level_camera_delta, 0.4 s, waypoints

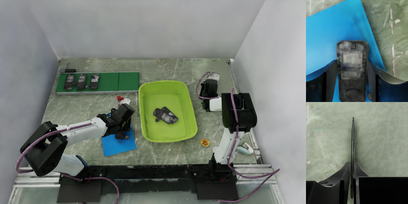R 330 920 650, 19 51 84, 98 -2 -21, 5. L -137 901 429, 3 78 63, 99 5 -10, 46. Camera 942, 2 85 53, 100 -2 0

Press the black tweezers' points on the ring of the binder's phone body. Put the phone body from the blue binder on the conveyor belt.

R490376480489476471495 L500500500500500500484
